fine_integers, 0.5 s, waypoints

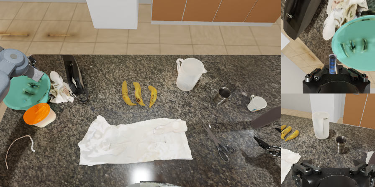R 296 -461 238, 76 29 -58, 35 -94 -1, 103. L 640 594 216, 54 39 -75, -79 54 -29, 19. Camera 109 31 889, 49 0 -87, 0 -100 0
29610,-46127,23826,-26066,-4665,-13435,10320,63958,59432,21564,-12331,20765,825,1900

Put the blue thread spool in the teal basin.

29610,-46127,23826,-26066,-4665,-13435,10320,61865,62157,8835,-18146,19901,-97,220
